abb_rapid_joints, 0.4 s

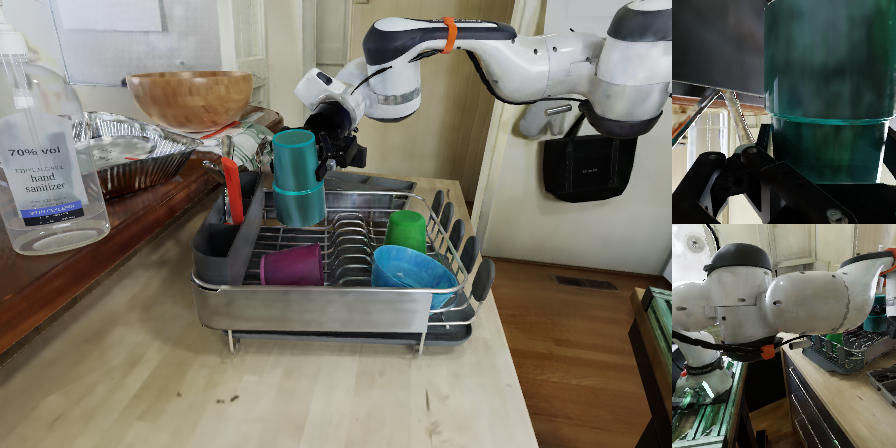R joints -59 79 77 -81 -6 111 -94, 699 75 189, -2 93 -37, -100 -2 1, 74. Camera 397 608 401, 35 -82 -44, -91 -41 3
MoveAbsJ [-58.5,78.5,76.7,-80.6,-5.6,110.8,-94.4], vmax, fine, tool0;
g_MoveTo 74.1;

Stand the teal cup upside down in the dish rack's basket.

MoveAbsJ [-57.5,81.3,74.6,-80.1,-6.5,112.8,-97.0], vmax, fine, tool0;
g_MoveTo 48.0;
